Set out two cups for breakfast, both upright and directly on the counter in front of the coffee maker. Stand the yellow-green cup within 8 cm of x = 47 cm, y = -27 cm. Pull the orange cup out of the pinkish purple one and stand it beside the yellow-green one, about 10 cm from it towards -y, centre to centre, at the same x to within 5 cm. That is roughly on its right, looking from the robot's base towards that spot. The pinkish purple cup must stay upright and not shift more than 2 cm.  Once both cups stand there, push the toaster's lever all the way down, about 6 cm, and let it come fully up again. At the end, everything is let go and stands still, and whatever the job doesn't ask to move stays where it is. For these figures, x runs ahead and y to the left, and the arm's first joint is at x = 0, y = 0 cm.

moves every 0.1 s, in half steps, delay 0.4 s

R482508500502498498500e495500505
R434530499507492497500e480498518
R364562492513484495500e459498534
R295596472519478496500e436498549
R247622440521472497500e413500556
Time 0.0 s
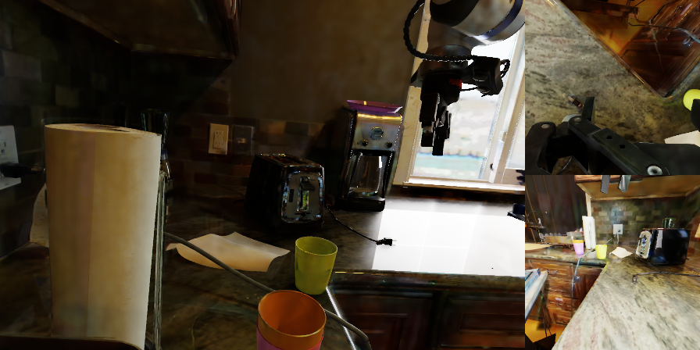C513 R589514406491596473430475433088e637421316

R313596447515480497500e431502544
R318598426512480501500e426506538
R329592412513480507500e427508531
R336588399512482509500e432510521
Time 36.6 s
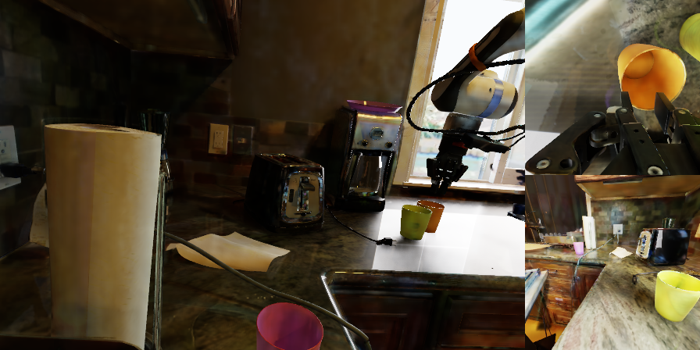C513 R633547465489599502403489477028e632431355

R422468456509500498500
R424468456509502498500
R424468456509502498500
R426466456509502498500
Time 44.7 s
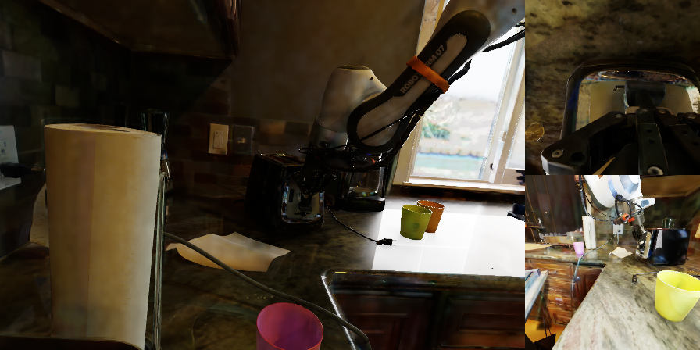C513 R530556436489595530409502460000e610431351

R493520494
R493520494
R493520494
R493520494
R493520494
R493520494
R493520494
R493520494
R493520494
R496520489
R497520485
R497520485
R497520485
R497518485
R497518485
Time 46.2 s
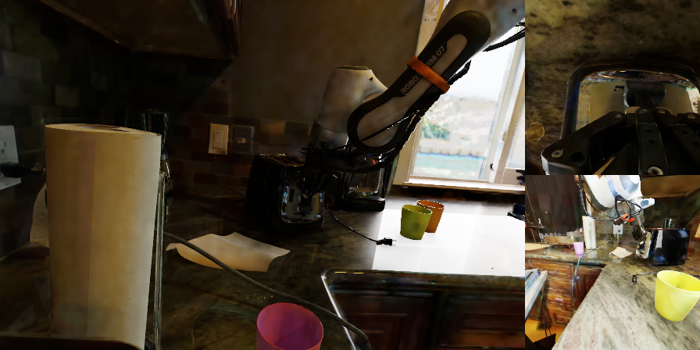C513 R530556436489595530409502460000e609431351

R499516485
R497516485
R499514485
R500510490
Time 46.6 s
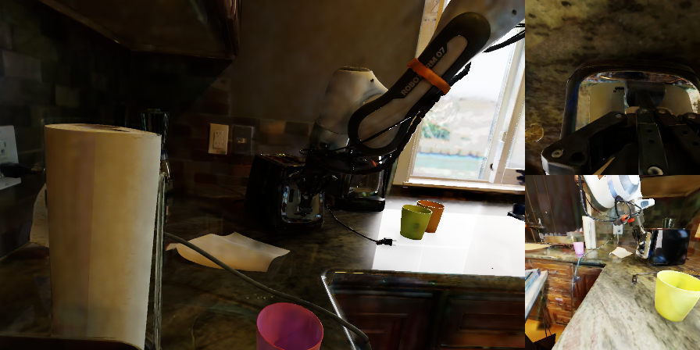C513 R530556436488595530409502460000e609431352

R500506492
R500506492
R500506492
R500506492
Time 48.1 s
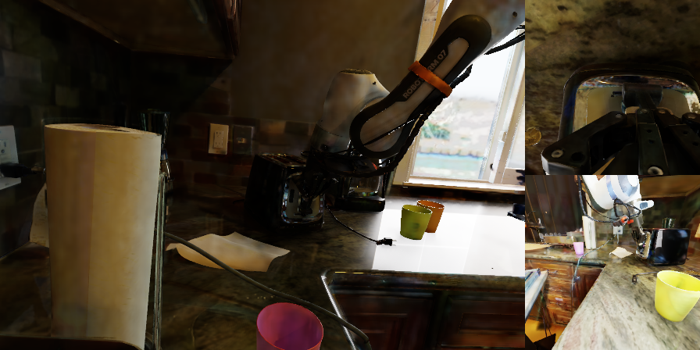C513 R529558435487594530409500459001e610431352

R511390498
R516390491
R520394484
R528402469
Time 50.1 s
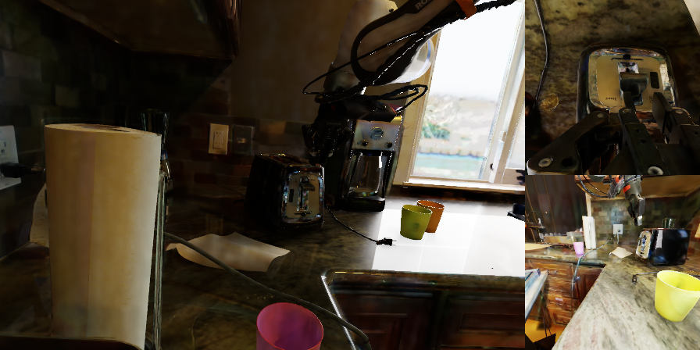C513 R532527429487595529409500459024e616423328

R498502502
R498502502
R498502502
R498502502
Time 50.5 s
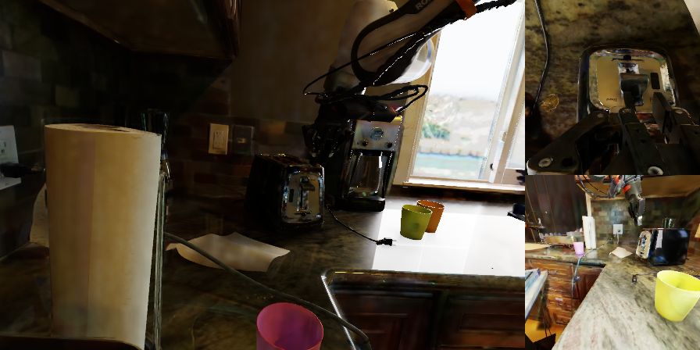C513 R532527429487595529409500459024e616423328

R498502502
R498502502
R498502502
R498502502
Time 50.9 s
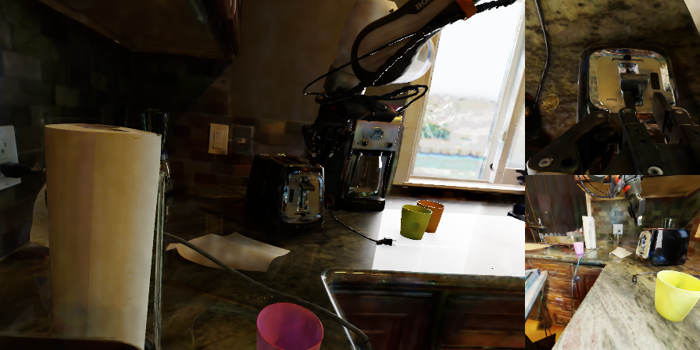C513 R532527429487595529409500459024e616423328

hold
hold
R498500502
R497498503
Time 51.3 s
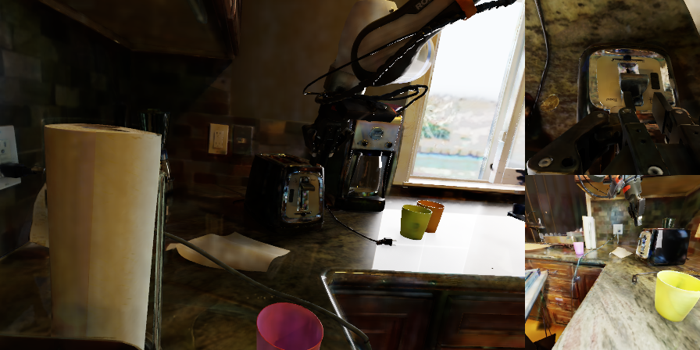C513 R532527429487595529409500459024e616423328

R497498503
R497498503
done
